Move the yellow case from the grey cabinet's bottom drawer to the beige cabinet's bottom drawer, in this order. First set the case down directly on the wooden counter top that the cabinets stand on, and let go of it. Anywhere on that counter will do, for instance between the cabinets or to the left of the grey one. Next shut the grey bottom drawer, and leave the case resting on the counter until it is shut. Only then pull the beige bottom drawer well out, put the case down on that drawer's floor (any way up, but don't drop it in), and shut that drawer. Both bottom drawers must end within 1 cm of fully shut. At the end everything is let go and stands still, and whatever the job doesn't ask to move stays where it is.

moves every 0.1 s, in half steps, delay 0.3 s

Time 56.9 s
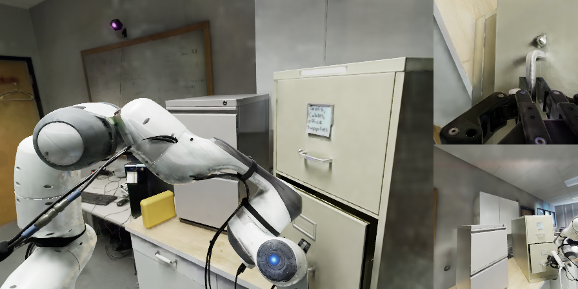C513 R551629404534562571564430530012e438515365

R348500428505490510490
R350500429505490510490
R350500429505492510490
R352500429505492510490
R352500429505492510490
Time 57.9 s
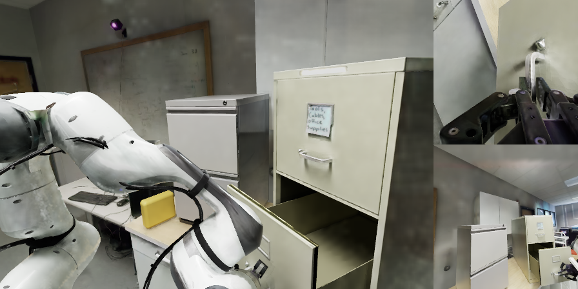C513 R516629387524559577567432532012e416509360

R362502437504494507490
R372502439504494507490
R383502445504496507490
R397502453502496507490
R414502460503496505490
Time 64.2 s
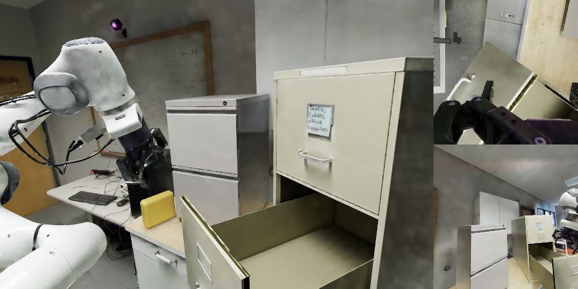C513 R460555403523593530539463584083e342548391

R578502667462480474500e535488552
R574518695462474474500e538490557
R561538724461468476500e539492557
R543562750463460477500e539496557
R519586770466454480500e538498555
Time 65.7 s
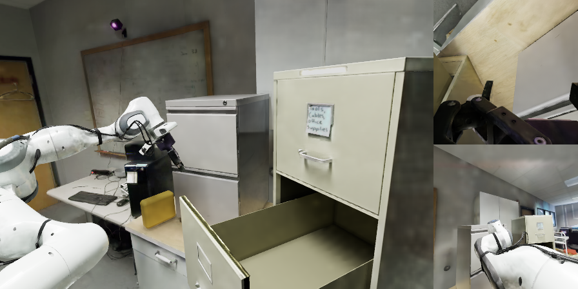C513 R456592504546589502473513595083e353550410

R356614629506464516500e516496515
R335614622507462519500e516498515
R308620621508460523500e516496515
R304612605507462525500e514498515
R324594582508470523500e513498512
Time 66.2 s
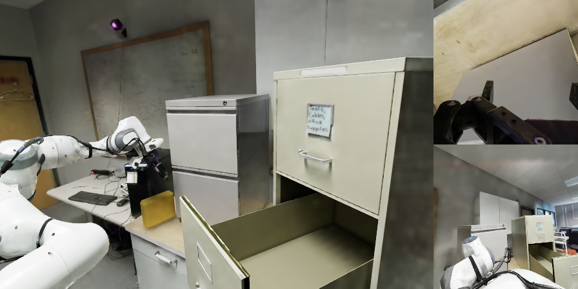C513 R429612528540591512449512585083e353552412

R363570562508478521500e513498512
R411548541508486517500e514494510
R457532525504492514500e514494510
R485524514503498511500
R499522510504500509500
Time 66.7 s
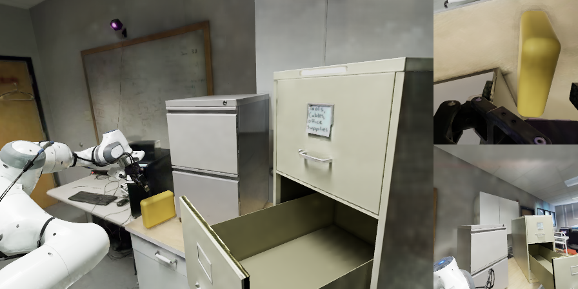C513 R396627542527594521432504573083e354553413

R502524509502500507500
R500526506502500507500
R498528506502500507500
R501524504
R501516502
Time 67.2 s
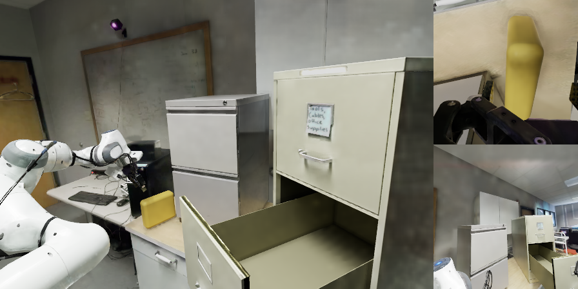C513 R394627544525594522431501573083e355552413

R502506499
hold
R501500496
R502500494
R502500494
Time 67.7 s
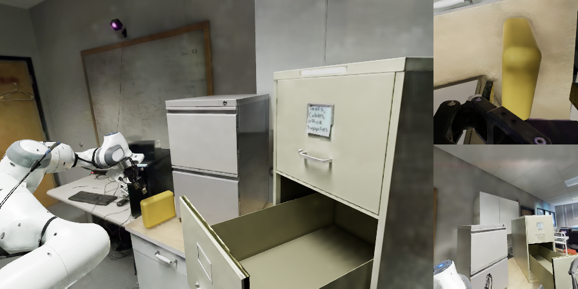C513 R394630545523595523432499573083e355552414

R500500494
R499500496
R497500497
R497500497
hold
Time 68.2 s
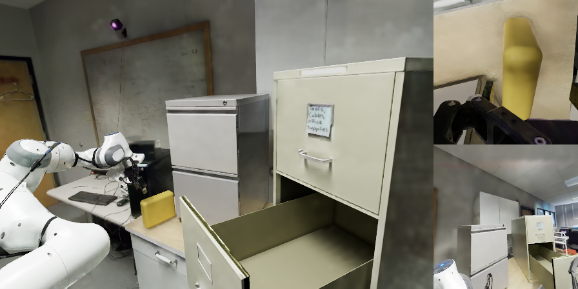C513 R395630545522595523431499573083e355552414

hold
hold
hold
hold
R520516516
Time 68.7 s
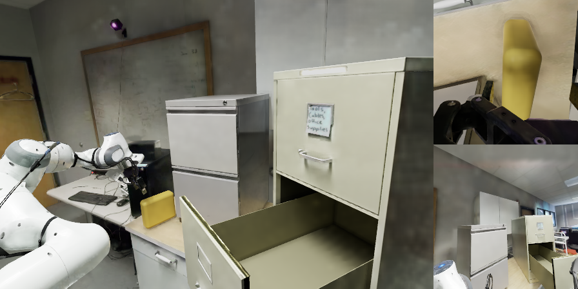C513 R394630544522595523431499573083e356552415

R538534534
R538532534
R547546547
R552552559
R553560568
R543552559
R536556554500498494500
R528556548
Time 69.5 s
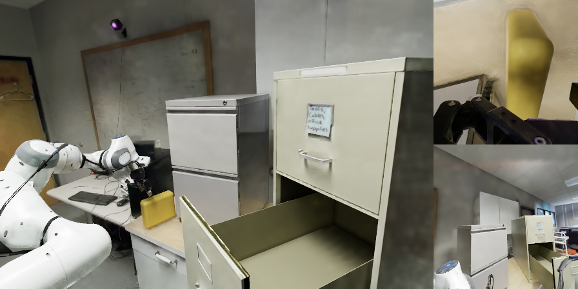C513 R402636549521595523432497573083e359555419

R521556544
R520552539
R519548535
R516542532
R512538529
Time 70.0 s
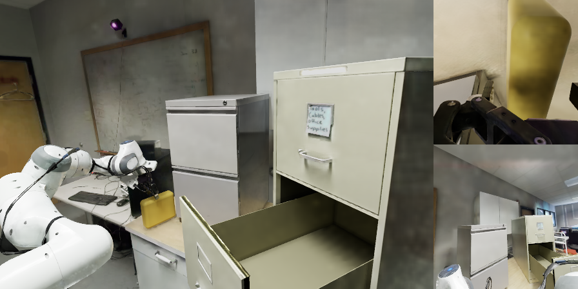C513 R407644554522595523432498573083e363560425

R511536526
R511534526
R511536526
R512534524
R510530522
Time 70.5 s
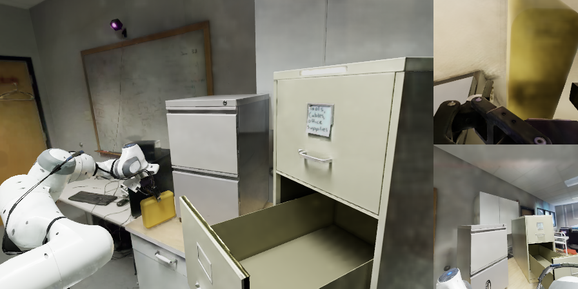C513 R409649556522595523432498573083e364563428

R508524521
R507520519
R507520519
R506518516
R505514512
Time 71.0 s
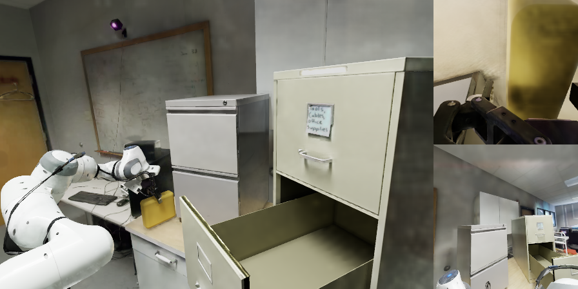C513 R409651557523595523432498573083e365566429

R500506506
hold
R495496496
R497494495
R498496493
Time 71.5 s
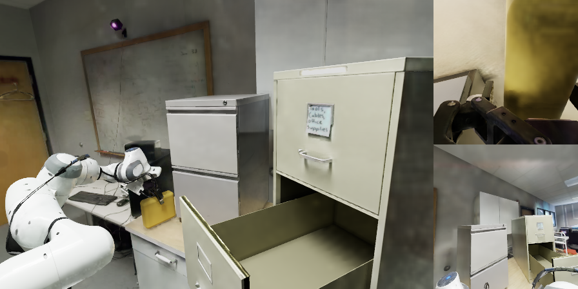C513 R411653559524594523431499572083e366568431

R500496492
R500496492
R500496494
R500496494
R500496494
R499496496
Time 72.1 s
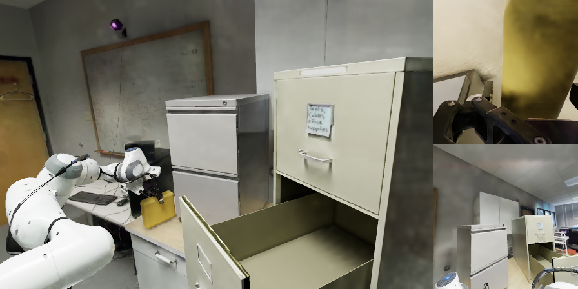C513 R410653559523594523431499572083e366568431

R499496496
R499498496
R499500496
R501500496
R501502496
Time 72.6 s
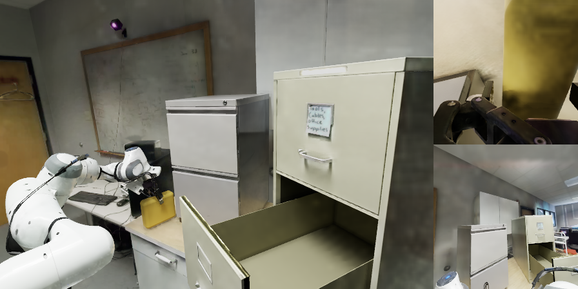C513 R410653559523595523431499572083e367568431

hold
hold
hold
hold
hold
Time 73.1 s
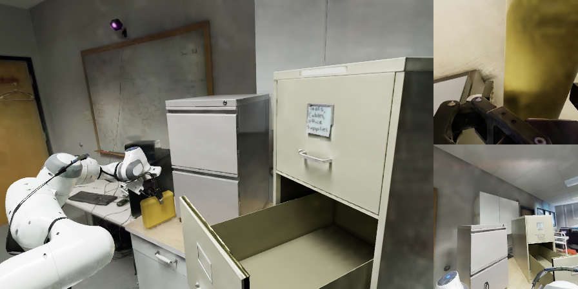C513 R410653559523595523431499573083e366568431

hold
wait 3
R502500501500502500460
R501500502500502500460
R501498502500500500460
R501498502500500500460
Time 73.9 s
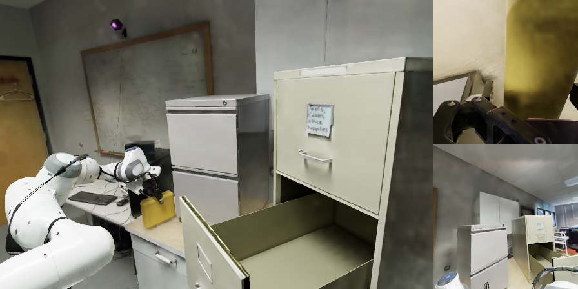C513 R410653558523595522431499573080e366568431

R501500502500500500460
R501500502500500500460
R501500502500500500460
R501500502
R501500502
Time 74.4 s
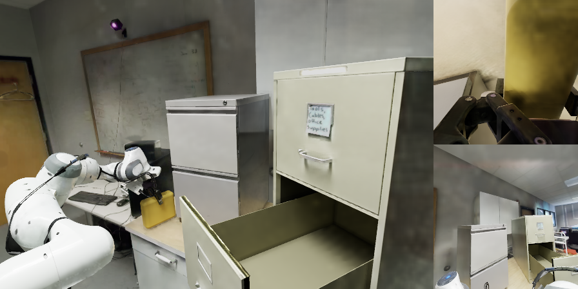C513 R410653558523595522432499573061e366567430

R501500502
R501500502
R492472493
R482446484
R467402470
R455364454
R456342437498506499490
R463336427498512501490
R477338420498518501490
R489344418499524502490
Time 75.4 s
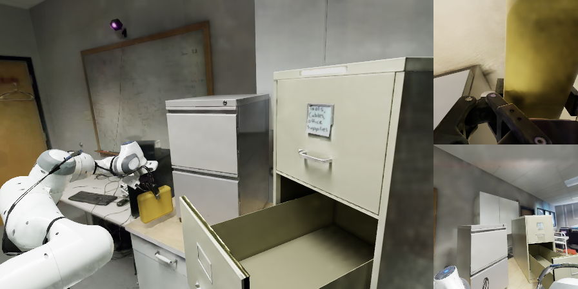C513 R405638556524594523432499573061e363561426

R495348417499526502490
R496352420500528500490
R494352421500528500490
R493350423500528500490
R496350422500528500490
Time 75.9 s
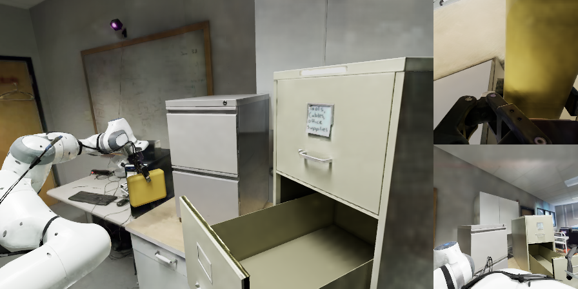C513 R403609543526595519443499582061e359548414

R500350421500528500490
R514356417501530498490
R528360412501534498490
R539388416501532498490
R544414421501528498490
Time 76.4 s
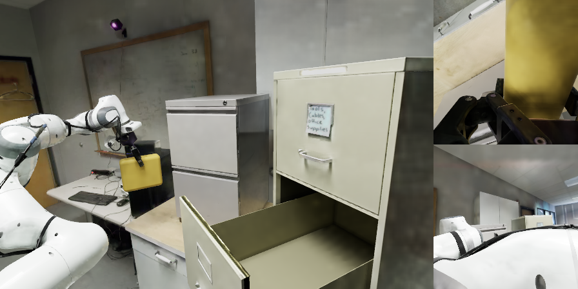C513 R404583528528595513460499592061e360538405

R546434428501526496490
R533456445501520496490
R537470444501518496490
R543476440501518496490
R553478432501520496490
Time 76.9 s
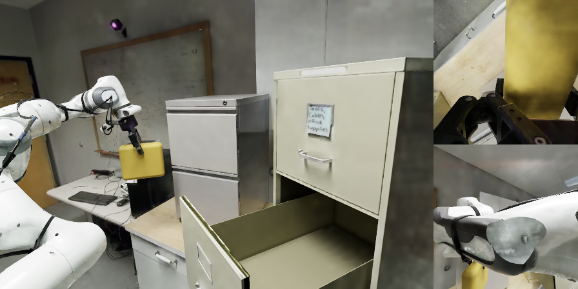C513 R414567514530595507478500598061e361533399

R544478444501518496490
R546482443503518497490
R550484442502518494490
R556484435502520494490
R547484447502516494490
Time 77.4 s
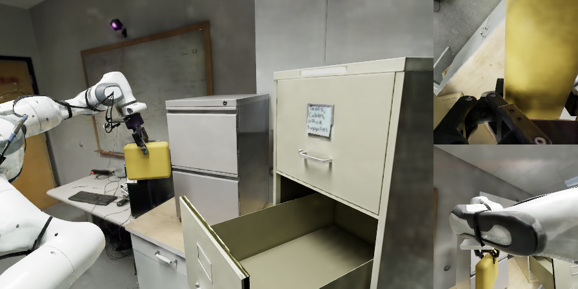C513 R424566504530595503490500599061e360531396

R549484446502516492490
R552482442502518492490
R560482436503520490490
R549480448503516490490
R551480446501518490490
